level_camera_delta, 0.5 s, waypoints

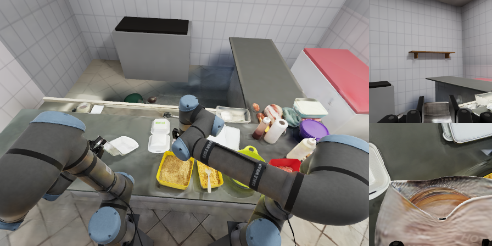R 27 760 477, 0 100 0, 93 0 -36, 72. L -409 735 481, 54 -16 83, 84 0 -54, 35. Camera 963, 2 77 64, 100 -3 0

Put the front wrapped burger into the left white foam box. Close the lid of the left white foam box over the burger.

R334531534500512499499 L498537499502500500499
